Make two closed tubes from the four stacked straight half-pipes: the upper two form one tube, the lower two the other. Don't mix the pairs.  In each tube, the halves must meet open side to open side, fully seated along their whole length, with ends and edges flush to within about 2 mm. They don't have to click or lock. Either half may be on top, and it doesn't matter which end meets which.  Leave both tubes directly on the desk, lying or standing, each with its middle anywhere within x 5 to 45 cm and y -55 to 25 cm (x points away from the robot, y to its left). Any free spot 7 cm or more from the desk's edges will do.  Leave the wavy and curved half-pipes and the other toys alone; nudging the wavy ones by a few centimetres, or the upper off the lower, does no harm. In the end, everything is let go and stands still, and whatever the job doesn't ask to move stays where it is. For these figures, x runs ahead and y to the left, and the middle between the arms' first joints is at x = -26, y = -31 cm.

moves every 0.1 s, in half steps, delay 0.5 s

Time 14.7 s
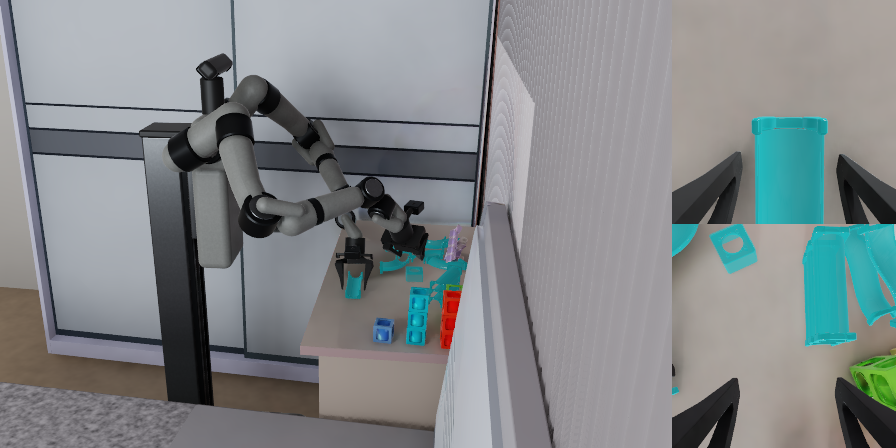C520 R553678668532583545586494449060e460628609 L514711687496591458401500510059e480619772

R547514523 L500476570461490492500
R543516528 L498480591455488491500
R539520528 L493484599453490491500
R529522525 L491486602451490491500
R520520520 L493494605451488493500
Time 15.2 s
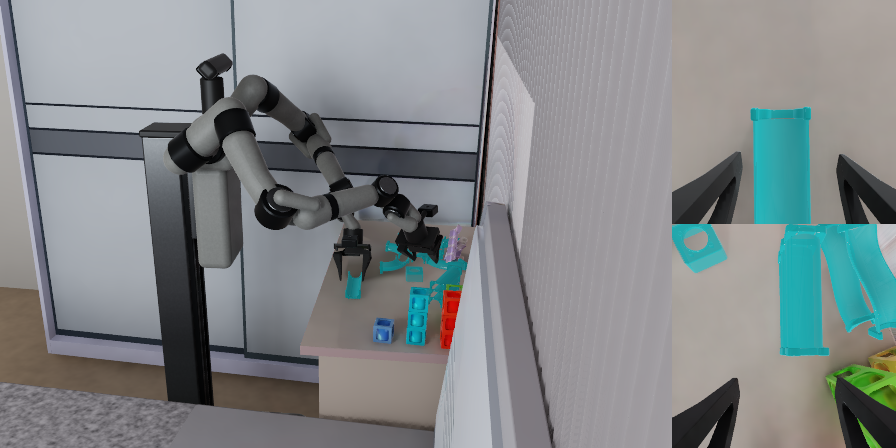C520 R564683670532586539586491449060e469626618 L513704691497584446401504512059e474614780

R515512512 L492496589457488495500
R511512507 L488500574465492496500
R511512505 L489500549474496497500
R511512505 L496500535481498496500
R506506503 L498500516490498499500
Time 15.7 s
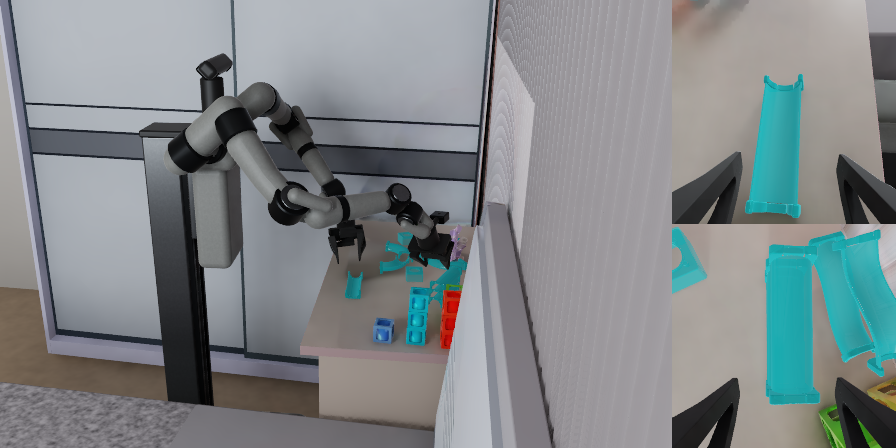C520 R571689676532586539586491450060e475628628 L511697711508550414401516500059e461612793

R504502500
R504500496 L502496498
R504500496 L502496498
R504500496 L502496498
R504500496 L504496500
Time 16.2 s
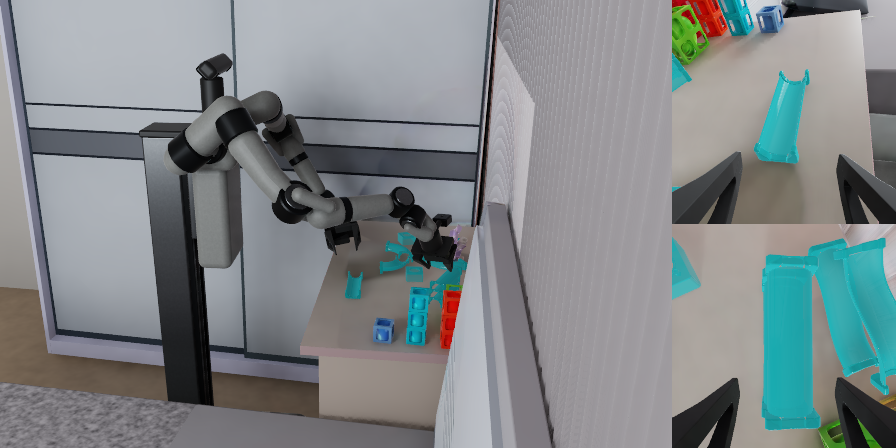C520 R573691678532586539586491450060e477628631 L510697724514532406402519492059e456618795

R504500496
hold
hold
hold
hold
R510512515
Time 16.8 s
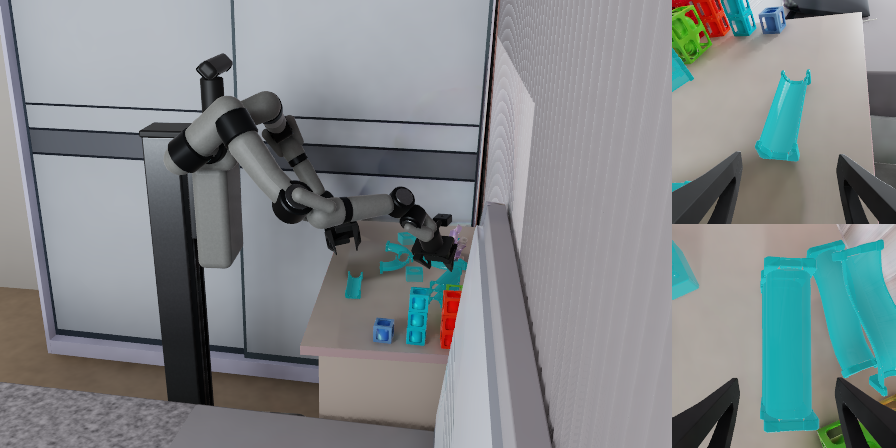C520 R573691678533586539586490450060e477628633 L510697724514531406402518491059e456618795

R519524530
R516528536
R514522533
R507518513
R501516506
R500510502
R500508502
R500504502
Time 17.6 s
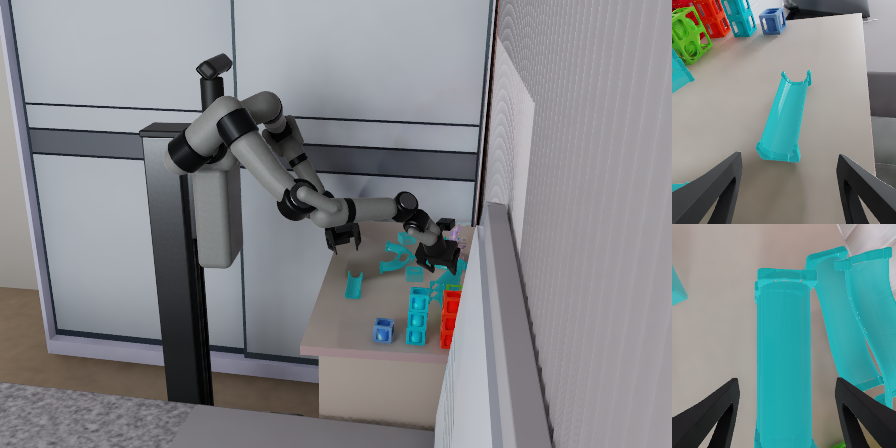C520 R577696682533586538586489450060e479629638 L510697724514531406402518491059e456619795

hold
hold
hold
R500506500
R500512500
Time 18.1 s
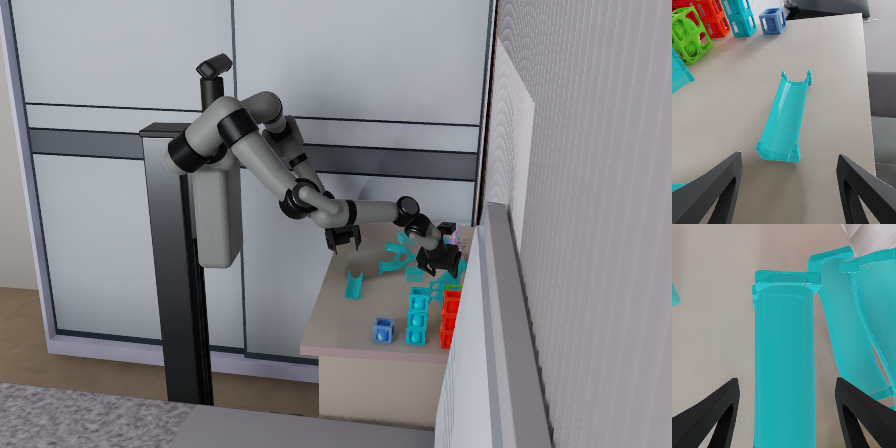C520 R577699682533586539586489450060e480629641 L510697724514531406402518491059e456619795

R498512500500500500495
R498510502500500500495
R500504502500500500490
R500502500500500500490
R500500500500500500490
R500500500500500500490
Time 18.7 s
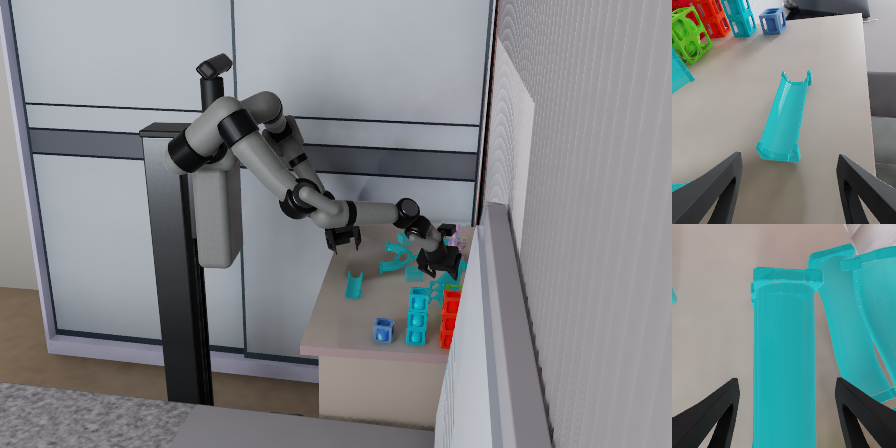C520 R577700682533586539586489450059e480630641 L510697724514531406402518491059e456619795

R500500500498500500490
R500500500500500500490
R500500500500500500495
R500500500500500502495
R500494500500500502495
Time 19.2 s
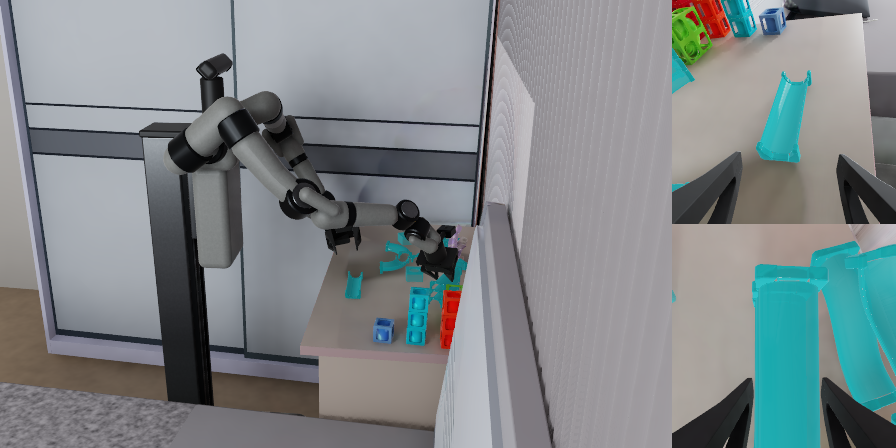C520 R577701683533586539586489450040e480630642 L510697724514531406402518491059e456619795

R500490498500500500505
R498480500
R498470500
R479470506500494502500
R461468510500488500500
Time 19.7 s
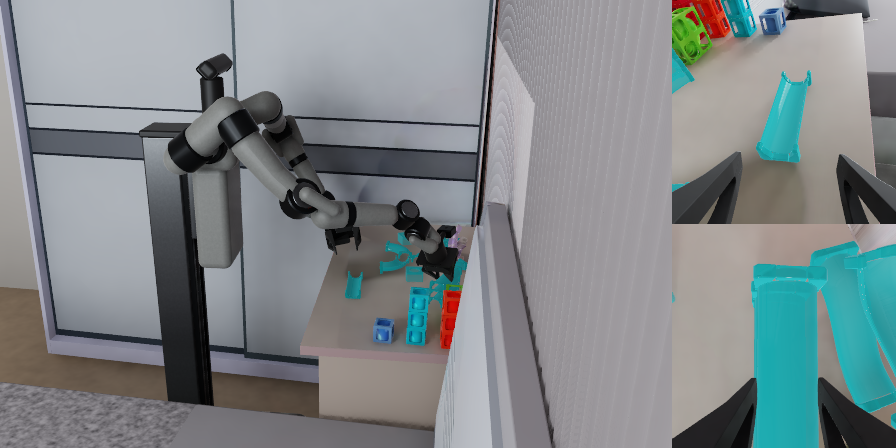C520 R577701683533586539586489450037e480630642 L510697724514531406402518491059e456619795

R431476511500484500500
R409486510500482502500
R386502510498478502500
R375510512498476502500
R371510516500474504500
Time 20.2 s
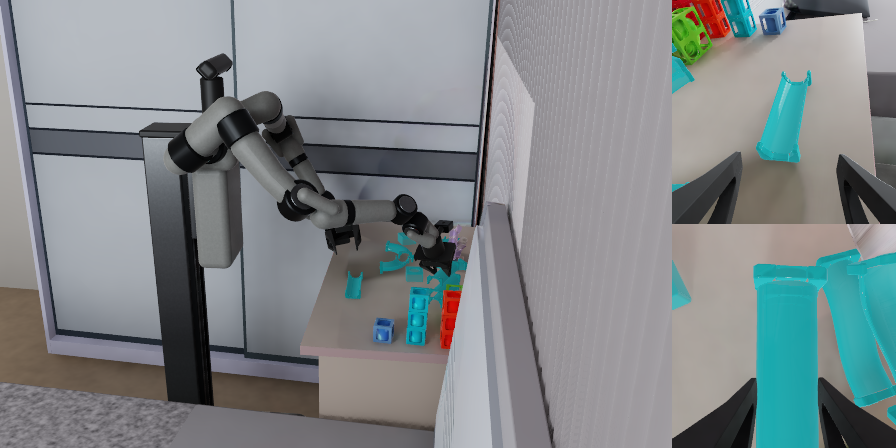C520 R573695685532586540588489454037e477630635 L510697724514531406402518491059e456619795

R373510516500474502500
R373514516498478502500
R371516520500482502500
R391520518500488502500
R413526511500492502500
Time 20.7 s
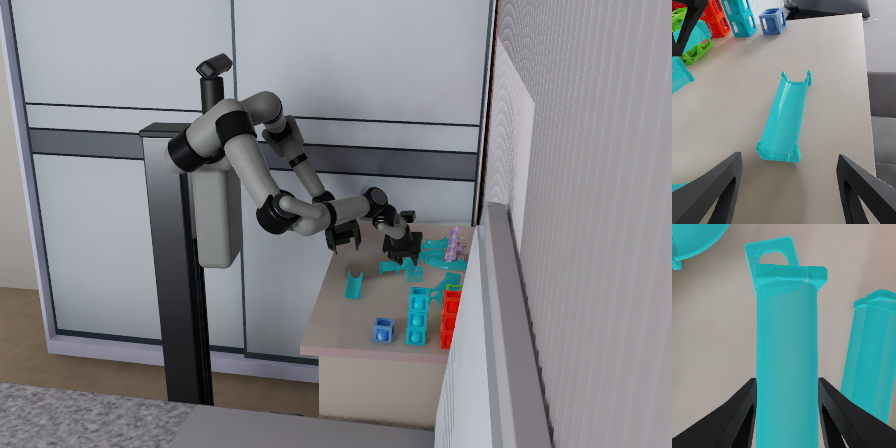C520 R546693691523586546596488474037e466631619 L510697724514531406402518491059e456619795

R454532503
R482534502
R498526502
R500520498
R500506504
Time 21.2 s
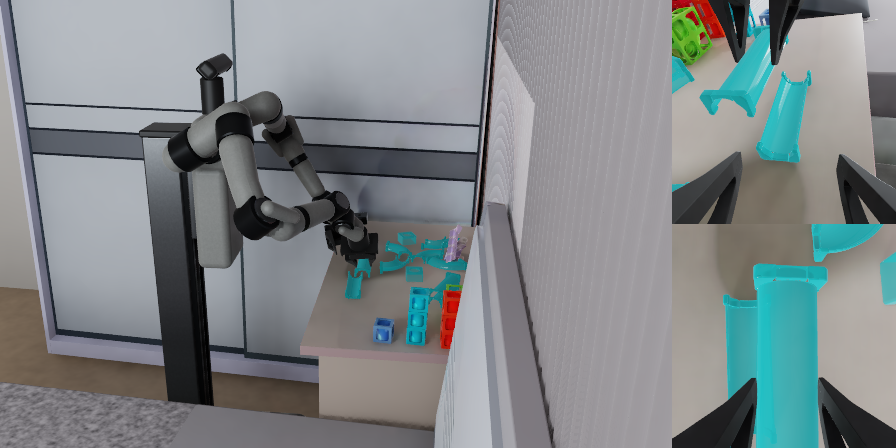C520 R519697695515586549599489488037e457630610 L510697724514531406402518491059e456619795

hold
hold
hold
R500506504
R498512504500498500500
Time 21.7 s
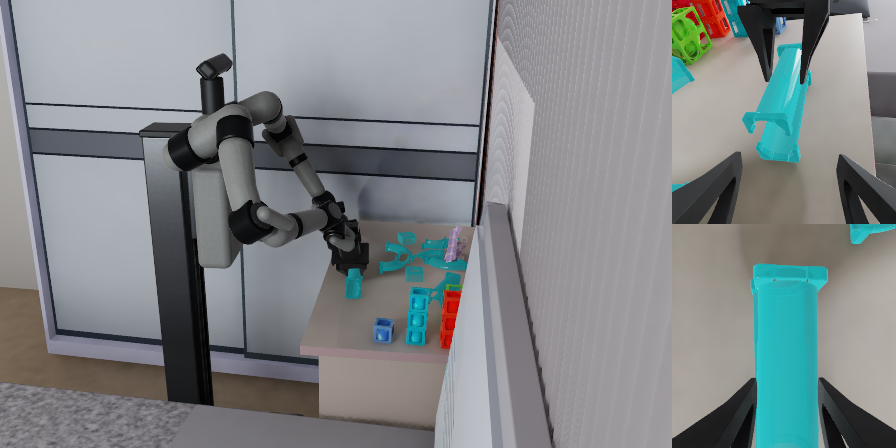C520 R515703695514586548599490489037e454633609 L510697724514531406402518491059e456619795

R496516504
R497514506500496502500
R497510506
R496510502
R494512503
R494510501
R494504503
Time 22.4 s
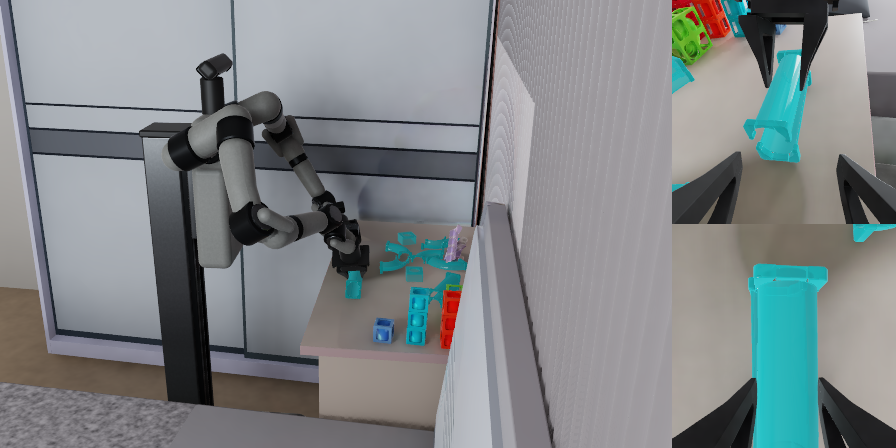C520 R515706696515586548599489490037e455634610 L510697724514531406402518491059e456619795

R496502502
R496502502
hold
hold
hold
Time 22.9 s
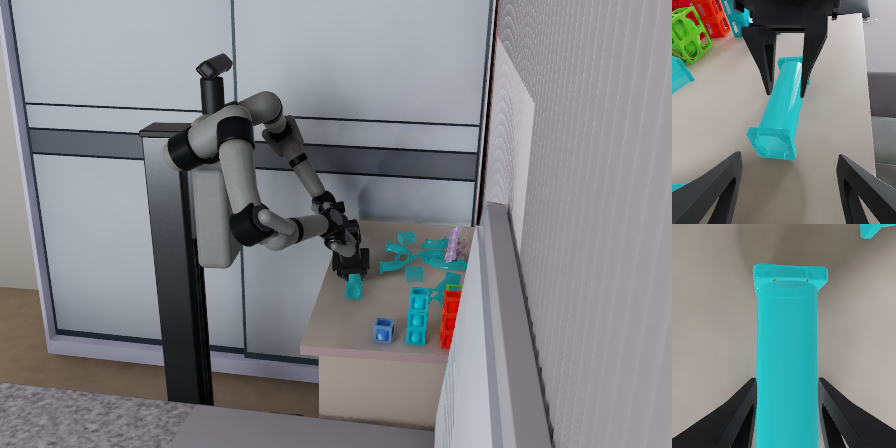C520 R515708696514586548599489491037e455634611 L510697724514531406402518491059e456619795

R500500500500498500514
R500500500500498500511
R500494502499500508500
R502488504500500514494
R505488508502500514495
R513488505501500510500
R508492501499500506490
R508492499500500502495
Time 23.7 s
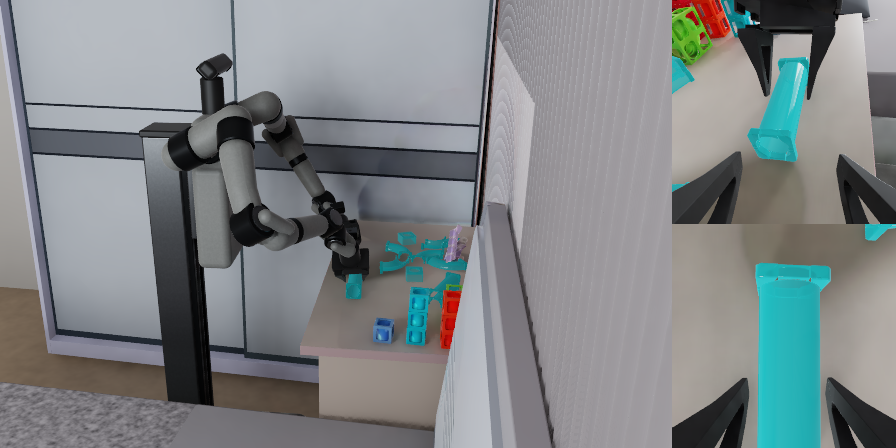C520 R514708697511587549599492493048e455635611 L510697724514531406402518491059e456619795

R506494497500502500490
R506496495500502500495
R506494497500502500490
R506494497500502500495
R506496497500500498495
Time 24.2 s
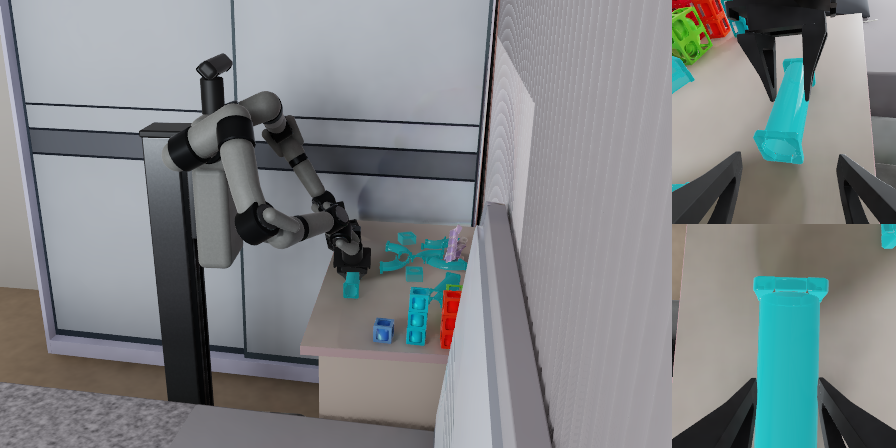C520 R514707698503587549600500494037e457634613 L510697724514531406402518491059e456619795

R504496500500500498495
R502498500500500500505
hold
hold
hold
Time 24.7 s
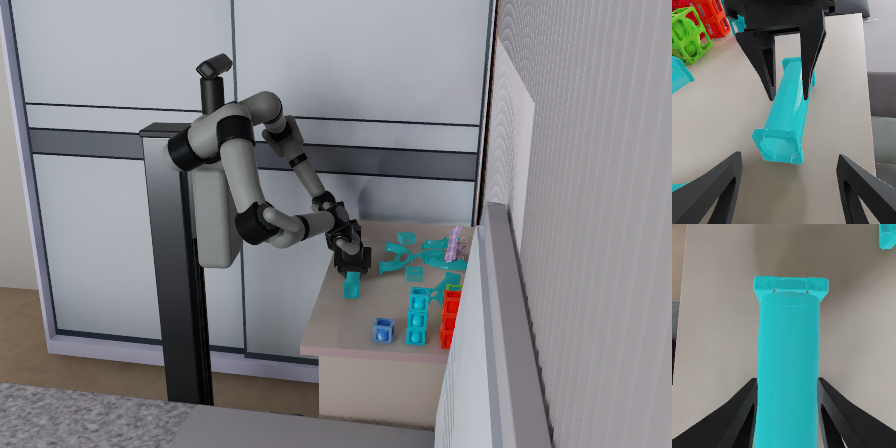C520 R514707698503587550600500493037e458634613 L510697724514531406402518491059e456619795

hold
R498506498500500500490
R495510494
R495512494
R495512494
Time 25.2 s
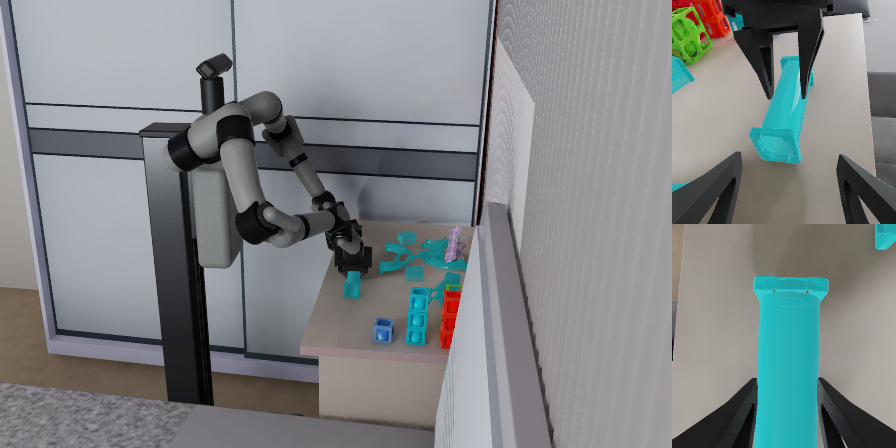C520 R514707698503587550600500493037e458634613 L510697724514531406402518491059e456619795

R495514494
R493514495
R491516493
R493516493
R493516493
R491516495
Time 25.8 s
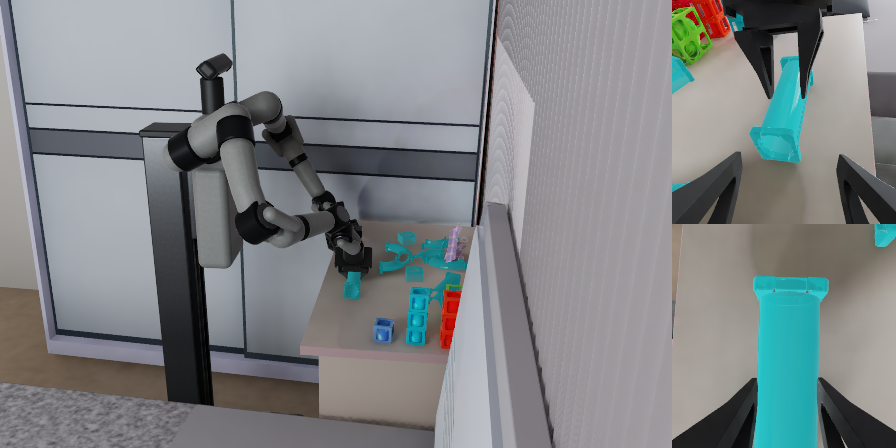C520 R515707698504587550600500493036e458634613 L510697724514531406402518491059e456619795

R493516495
R493516493
R493514493
R493514493
R493514493
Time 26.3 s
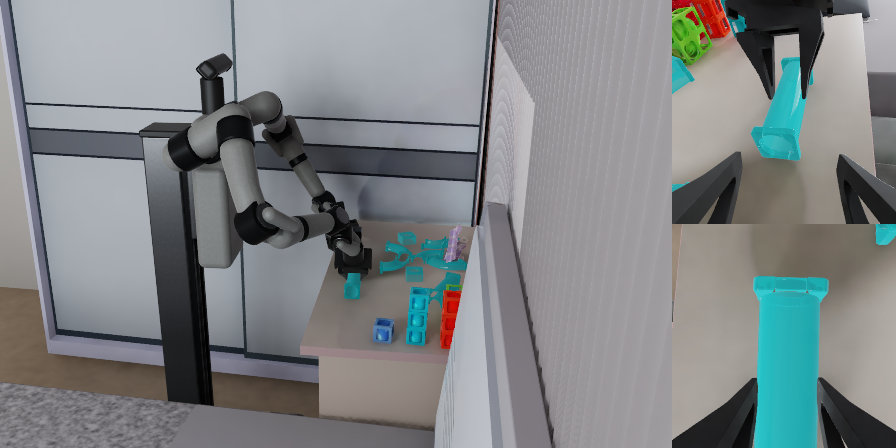C520 R515707697504586550600499493036e457634612 L510697724514531406402518491059e456619795

R493514495
R493514493
R493514493
R493514493
R495514492
R495514492
R493516493
R491520491
R491520491
R491520491
R491520491
R491520491
R491518491
R491518491
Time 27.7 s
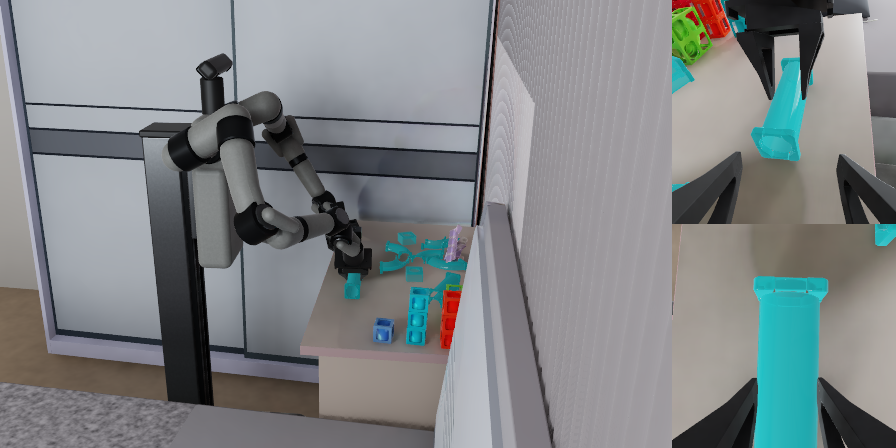C520 R515707698504586551600499493036e457634612 L510697724514531406402518491059e456619795

R491518491
R491518491
R491518491
R491518491
R491518491
R491518491
R491518491
R495508494
R500498500
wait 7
R500496502500500500515
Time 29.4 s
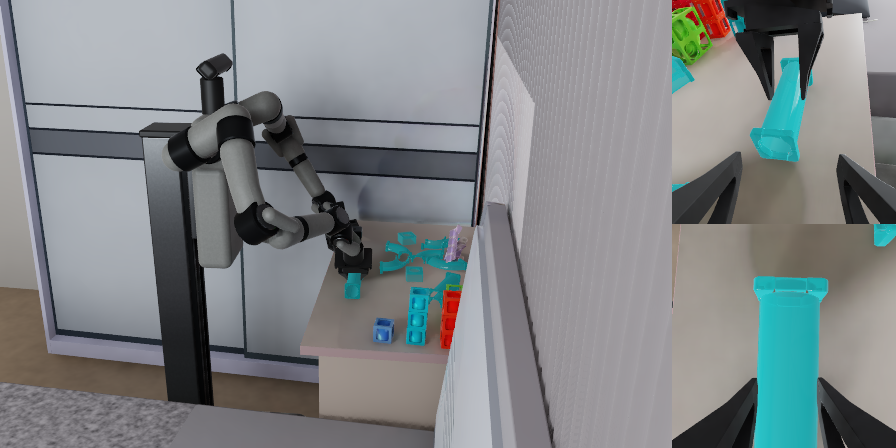C520 R515707698504586550600499493036e457634613 L510697724514531406402518491059e456619795

R502492504500500500515
R506490519500500500507
R508488533
R510486551502502498500
R508492555
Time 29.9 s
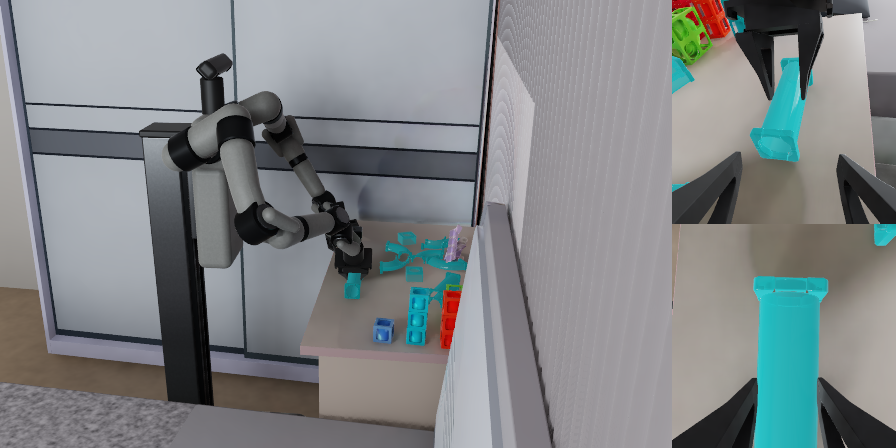C520 R515707698504587550600500493039e458635613 L510697724514531406402518491059e456619795

R509496547502504498500
R506498536
R506500517502502498495
R503502508502502498495
R504502502500500496490
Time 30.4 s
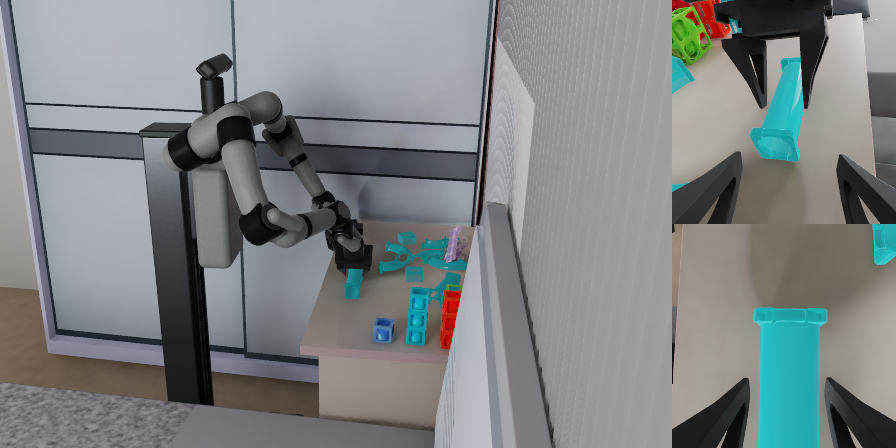C520 R515706703503587549600501491047e460636616 L510697724514531406402518491059e456619795

R504502502500500498490
R504500502500500498490
R504498502502500498490
R504498502500500498495
R502500500500500498495
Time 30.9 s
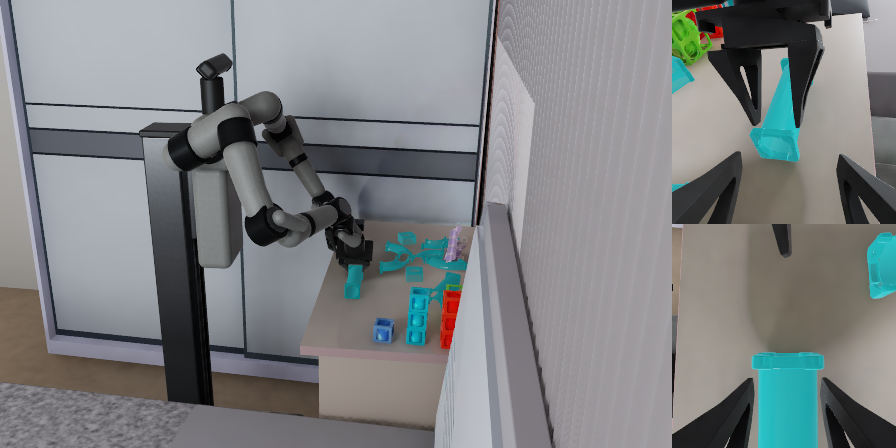C520 R516706709504587549599501490037e462638621 L510697724514531406402518491059e456619795

R502500500500500498495
R502500500500500500505
hold
hold
R498506496500500500490
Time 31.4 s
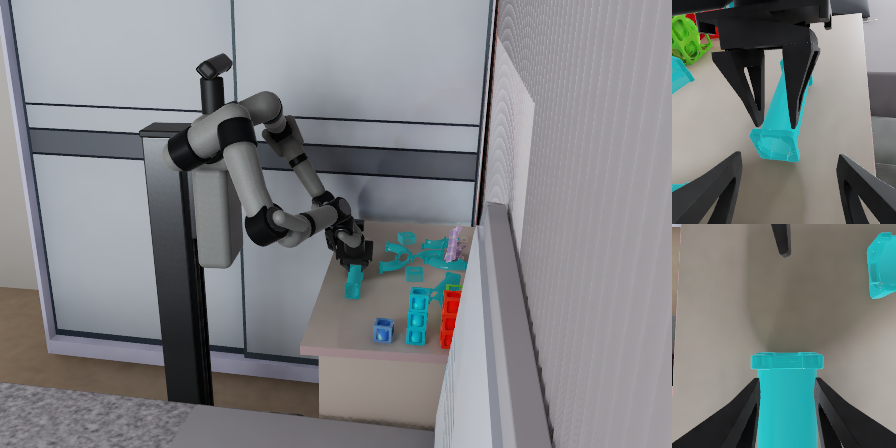C520 R516706709505587549599500490034e462638621 L510697724514531406402518491059e456619795

R495510494
R496510496
R493512495
R491516493
R491518493
R489520491
R487524489
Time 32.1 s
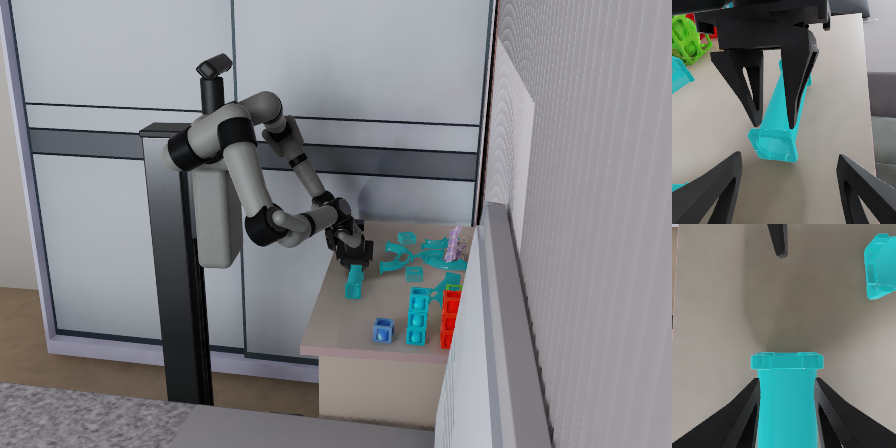C520 R516706709505587549599500490034e462638621 L510697724514531406402518491059e456619795

R489524487
R487522489
R487520489
R487518491
R489518491
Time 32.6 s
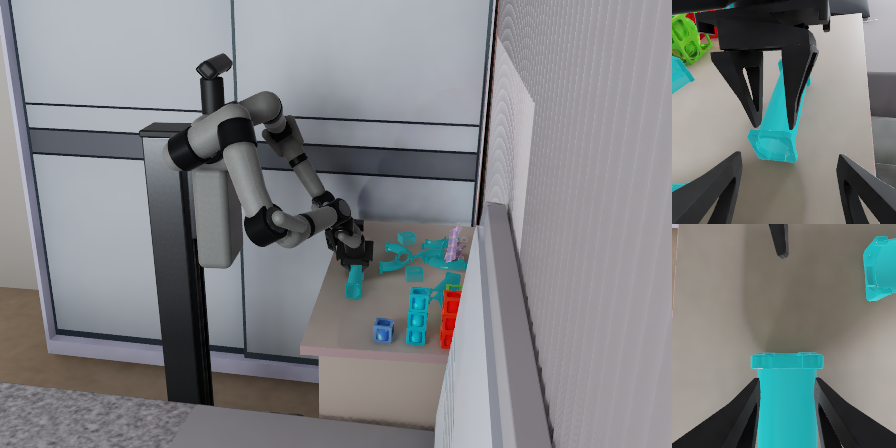C520 R517706709506586550600499490034e461639620 L510697724514531406402518491059e456619795

R487520491
R487520491
R487518491
R489518491
R487518491
R487518491
R489518491
R489518491
R494508497498502504505
R500498502
R500498500498502504515
R500498498498500502515
R496498482496500502508
R495494468
R492496445492500503500
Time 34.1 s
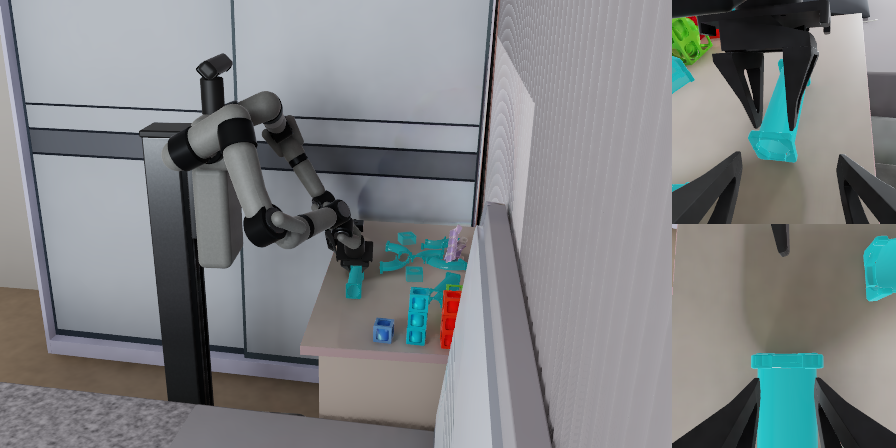C520 R517707709507586550600498490034e461639620 L510697724514531406402518491059e456619795

R489494435492500503500
R491492435492500501500
R489496439494500503500
R492496459496498502500
R493496473
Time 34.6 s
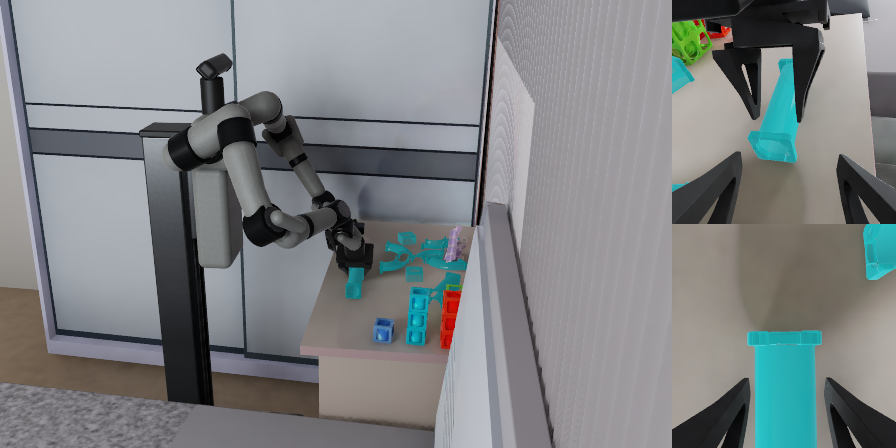C520 R516707704506588547599499489046e460637618 L510697724514531406402518491059e456619795

R495494492500498500495
R494494503500498502495
R497494506502498502490
R498494504502498502490
R498494504500500502490
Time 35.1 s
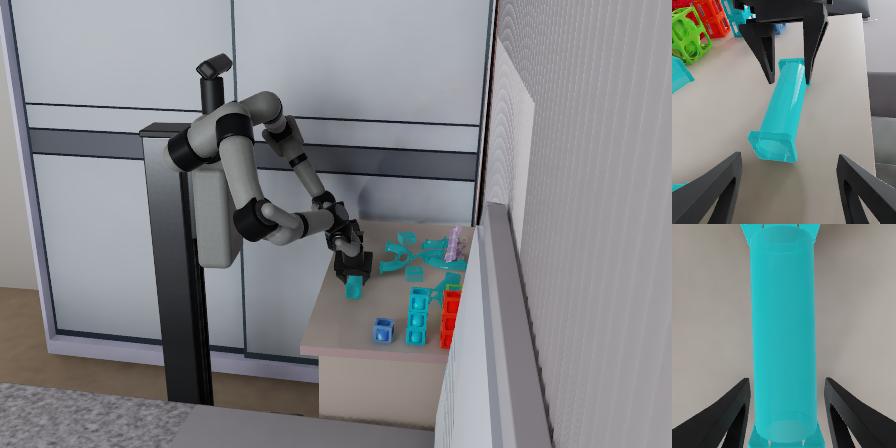C520 R515708689506591541599499488046e457631611 L510697724514531406402518491059e456619795

R496494504502498500495
R498496502502500500495
R498496504500500500495
R498500502500500500505
hold
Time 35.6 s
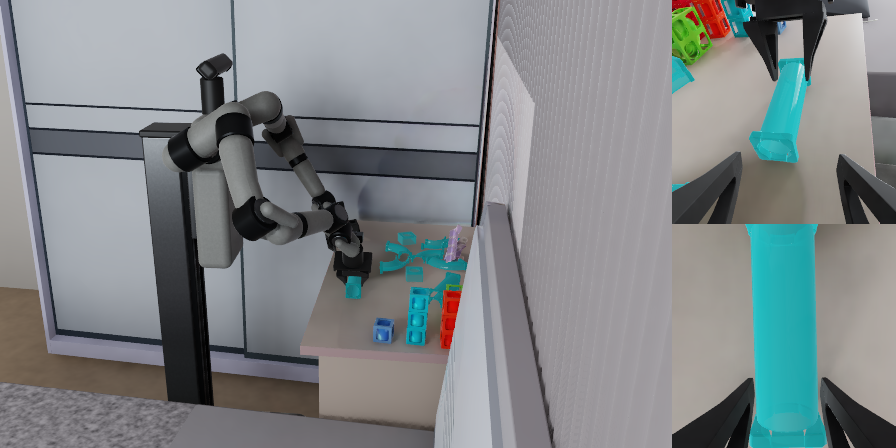C520 R514708688505591541599500489041e457630610 L510697724514531406402518491059e456619795

hold
R498504498500500500490
R496508496
R495510494
R497510494
R495512494
R495514494
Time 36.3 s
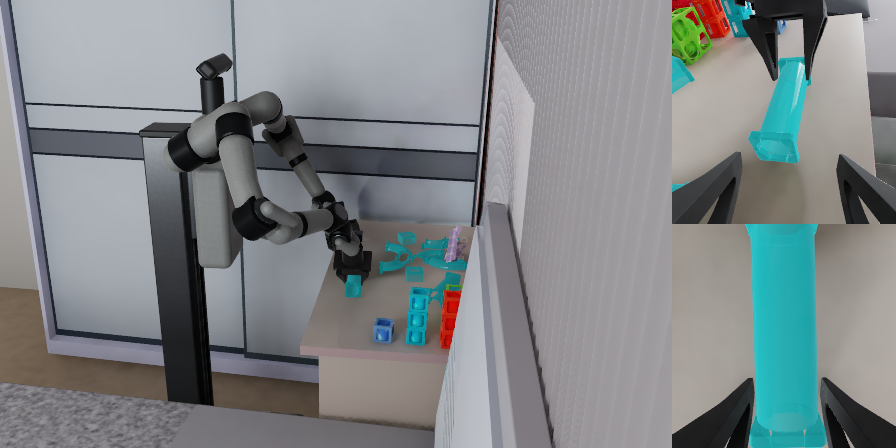C520 R514707689505591541599500489041e457630610 L510697724514531406402518491059e456619795

R493516493
R493514495
R495512494
R495512494
R493512495
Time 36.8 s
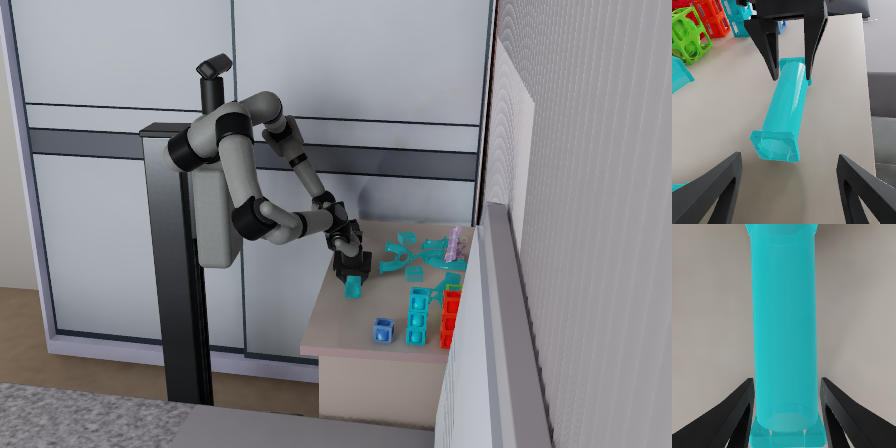C520 R514708688505591541599499489041e456630609 L510697724514531406402518491059e456619795

R493512495
R493512495
R493512495
R495510494
R495510494
R493510495
R495510494
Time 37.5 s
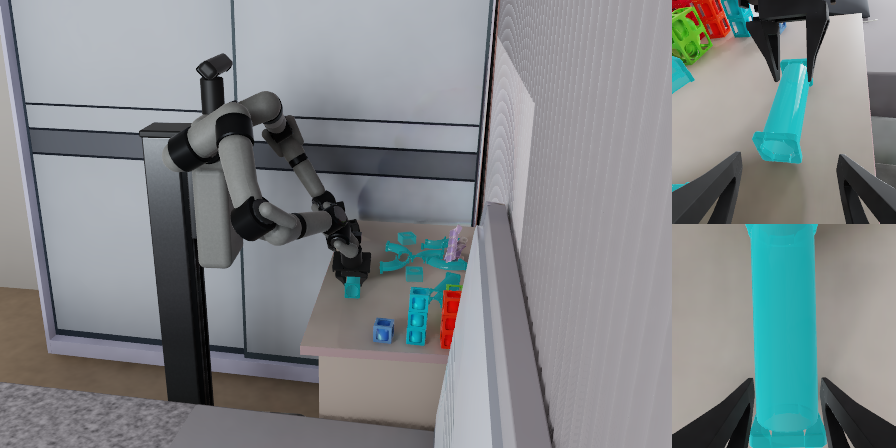C520 R514708688505591542599499490041e456630609 L510697724514531406402518491059e456619795

R495510494
R495510494
R495510494
R493512493
R493516491
R493514491
R493512493
R493512493
R493512493
R493512493
R493512493
R493512493
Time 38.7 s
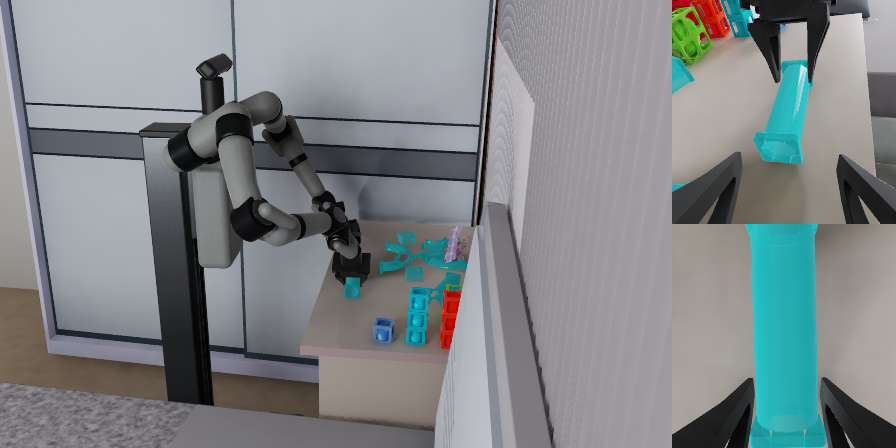C520 R514708688506590543599498490041e456631609 L510697724514531406402518491059e456619795

R493512493
R493512493
R493512493
R493512493
R493512493
R493512493
R496506496
R500498500
R500498500498500502514
R500500498498500502514
R500500498498500502511
R504494500
R504494500
R504494502
R504496502
R502494502502500500506
R504492500500500500506
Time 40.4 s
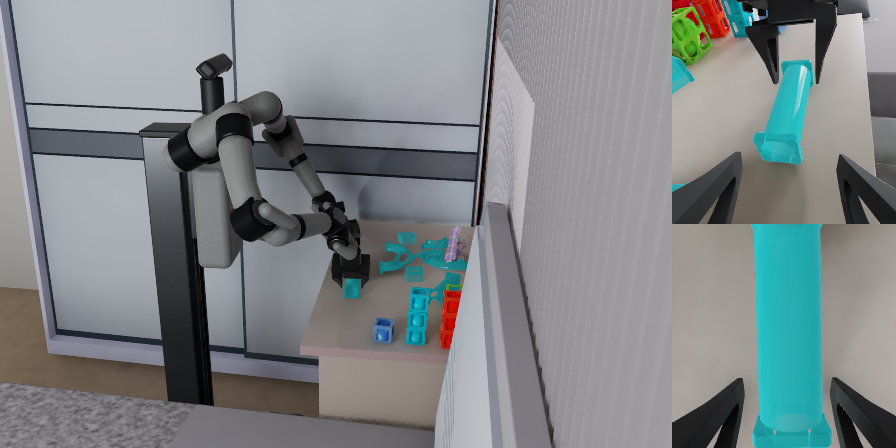C520 R513709688505591542599500490054e456631609 L510697724514531406402518491059e456619795

R502466498
R502440496
R514432497501504494500
R529442491499510492500
R557452484497518490500
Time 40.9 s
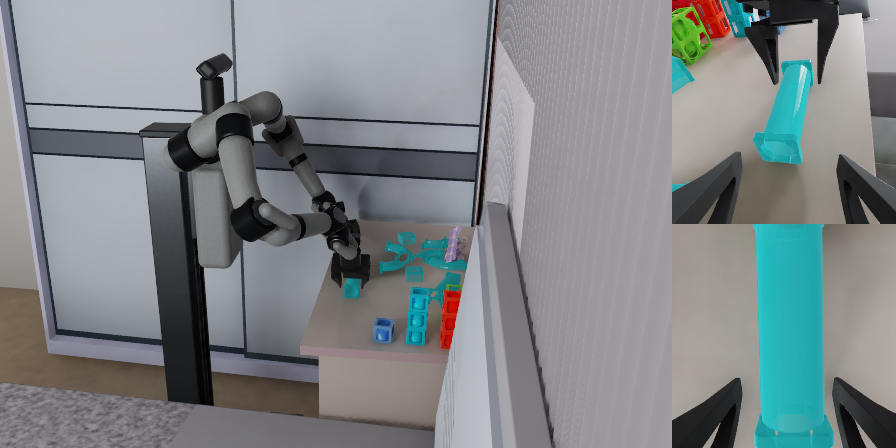C520 R513709688504591542599500490058e456630609 L510697724514531406402518491059e456619795

R581450483497520486500
R609452482496524482500
R618464479496526482500
R624476479496528482500
R625480483496526482500
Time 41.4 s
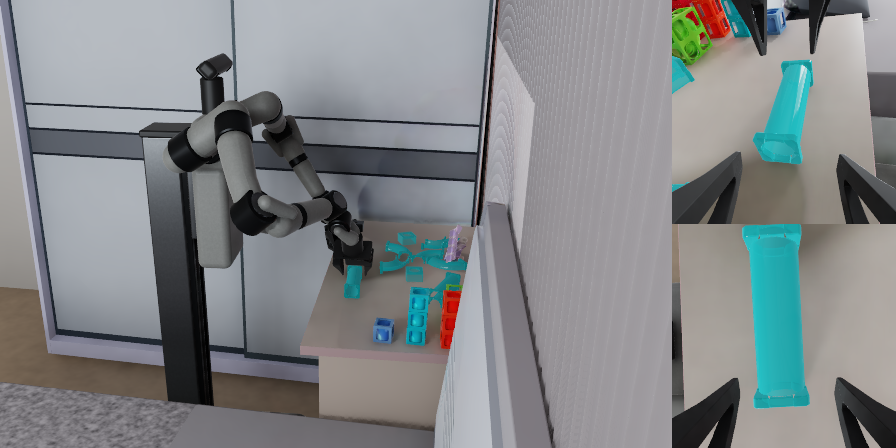C520 R516698686508591540599498485060e457626608 L510697724514531406402518491059e456619795

R627488484496522484500
R627494486497518486500
R604506499499512490500
R582516511499508492500
R548524519
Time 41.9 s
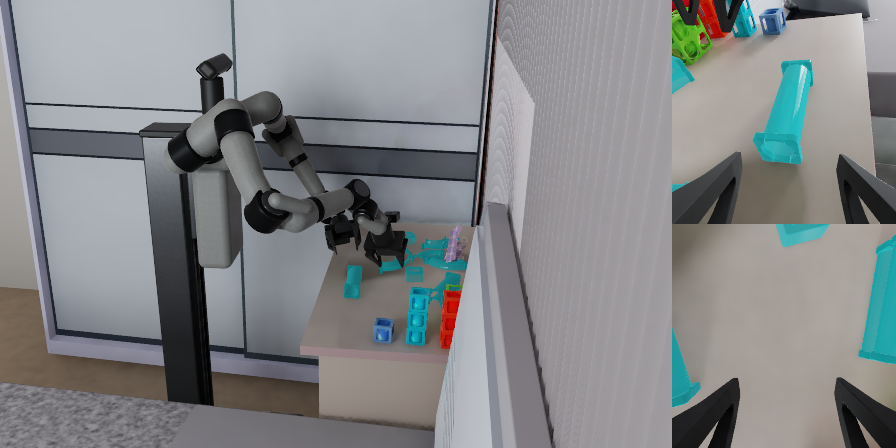C520 R546690679530590532591484461060e465627616 L510697724514531406402518491059e456619795

R526526521
R516520514
R513514509
R508508503
R504502504
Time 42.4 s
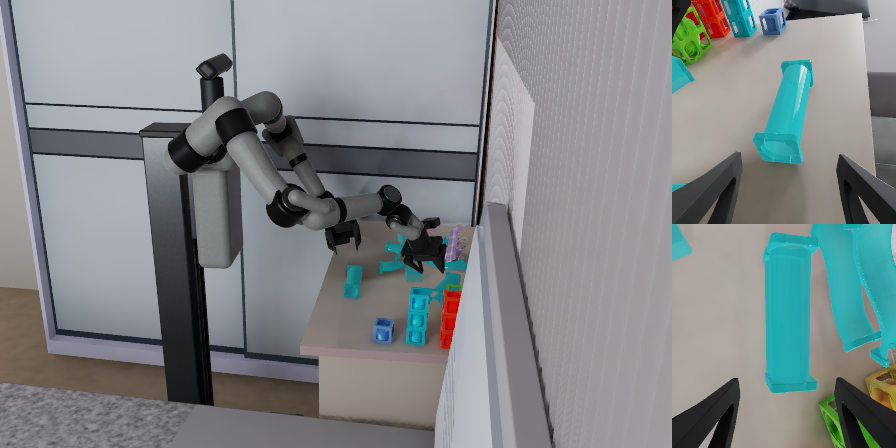C520 R569695676539589524584477451060e474629629 L510697724514531406402518491059e456619795

R504498502
hold
R504498502
R504498500
hold
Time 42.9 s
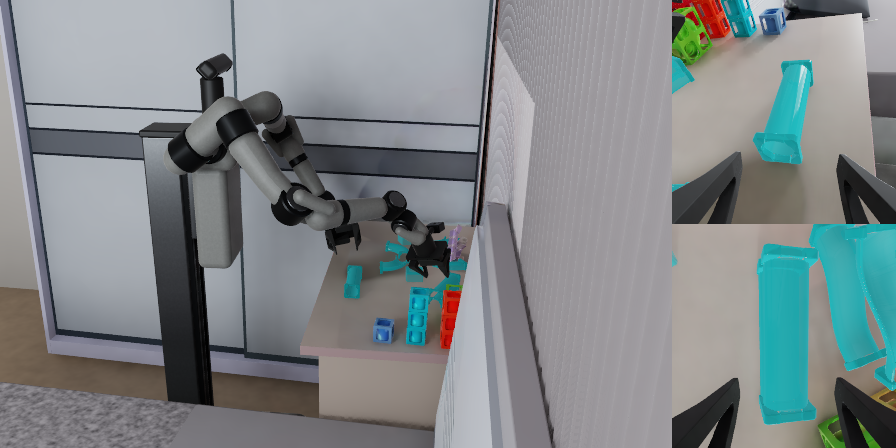C520 R571697678539589525584476451060e476630633 L510697724514531406402518491059e456619795

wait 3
R507510507
R512520515
R513532525
R515536529
R512530521
R506524515
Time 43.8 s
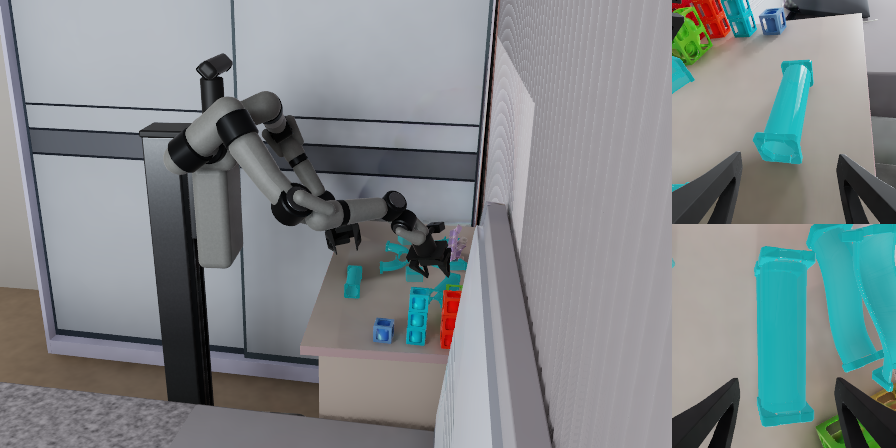C520 R572697679540588525584475451060e476630634 L510697724514531406402518491059e456619795

R505516508
R502514502
R500512500
R500510500
R500506500
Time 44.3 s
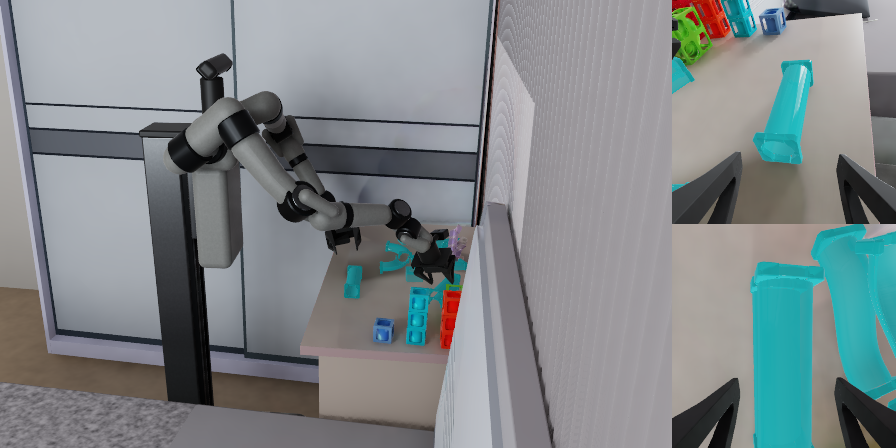C520 R576704683540588525584475451060e479632642 L510697724514531406402518491059e456619795

hold
hold
hold
hold
R500506500
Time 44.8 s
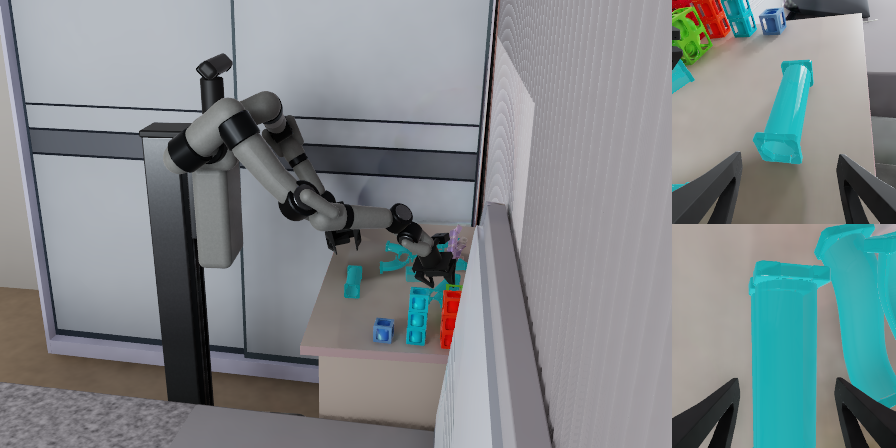C520 R577707683540588525584475451060e480632645 L510697724514531406402518491059e456619795

R502514500
R502514500500500500495
R500512502500500500495
R500504502500500500490
R498502500500500500490
R498502500500500500490
R498502500500500502490
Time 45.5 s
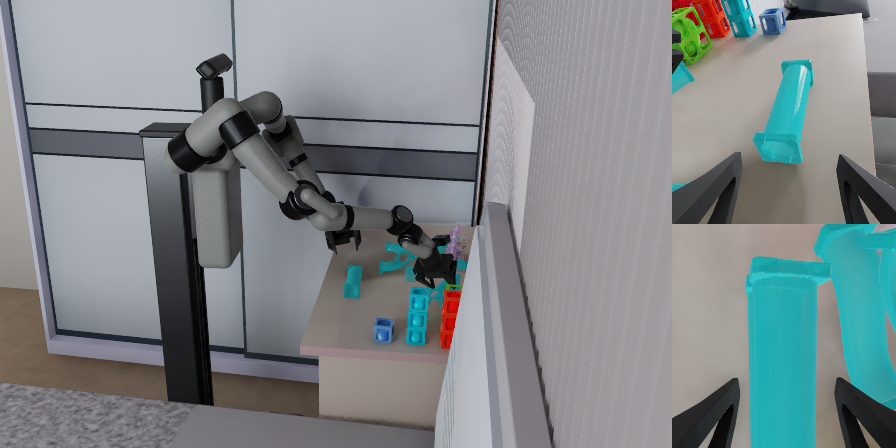C520 R577709683540588525584475451059e480632646 L510697724514531406402518491059e456619795

R498502500500500502490
R500500500500500500490
R500500500500500500495
R500500500500500500495
R500494500500500500495 L500492504496500502500
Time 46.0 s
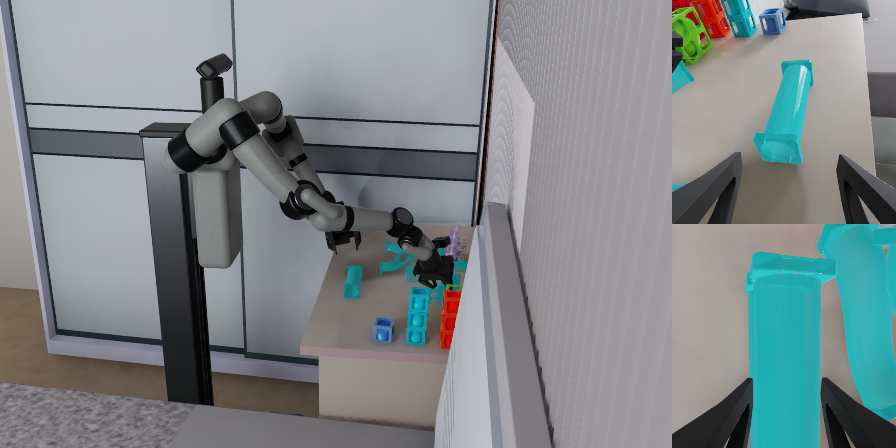C520 R577710683540588525584475451038e480632647 L510697724514531406402518491059e456619795

R500490500500500500505 L503486506493500507500
R500480500 L509478505489502513500
R498472500 L517474506486502516500
R498468500512502501500 L526472503484500516500
R498464500520502500500 L536470498482500518500
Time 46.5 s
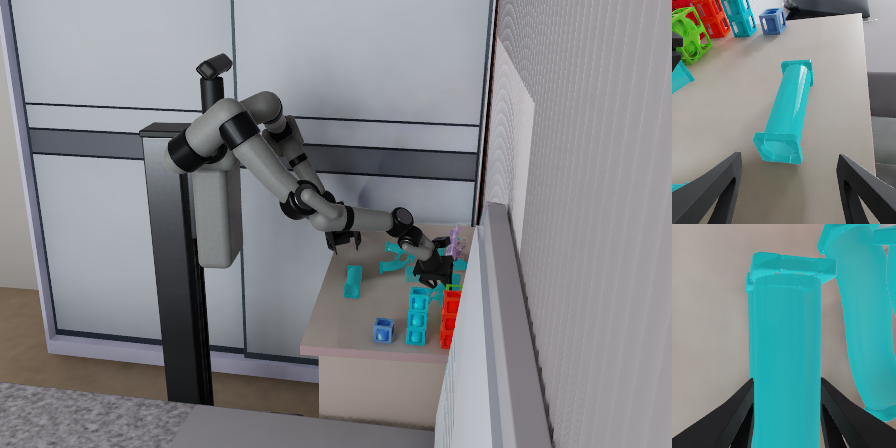C520 R577710683540588525584475451038e480632646 L510697724514530406402518491059e456619795

R488462497530504501500 L535472488480502520500
R478460498538506502500 L537474488480502520500
R463464496547506503500 L537474486480502518500
R455464497551506503500 L537476486482500518500
R447468498553504502500 L535478484480500520500
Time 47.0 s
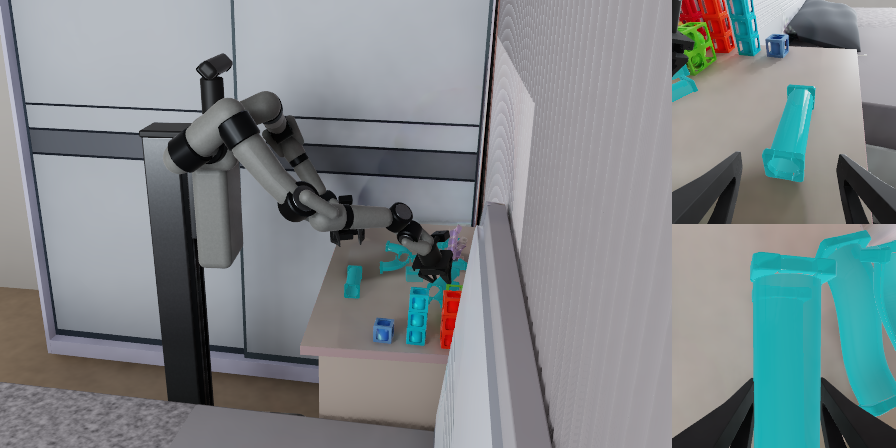C520 R577704684541586529584477451038e478633642 L513691724510519402401503490059e456619794

R444470502552504500500 L534476482480502520500
R442472502552504500500 L536476482480502518500
R440474504553504502500 L534476480480502520500
R438476507553504502500 L536476478480500520500
R437476511553504502500 L534476476480500518500
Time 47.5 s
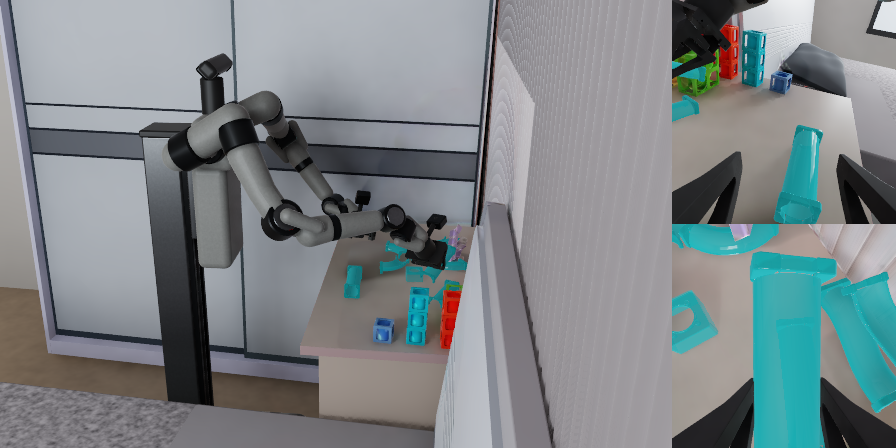C520 R571691685543569558581498442038e468640628 L522684721508503400402483492059e459623792

R435480513553504502500 L534476476480502518500
R435478513554504500500 L533478474480502520500
R435478515554504500500 L531476472478500518500
R435480515555504502500 L529474469478500518500
R448484518546504501500 L521482472482502516500
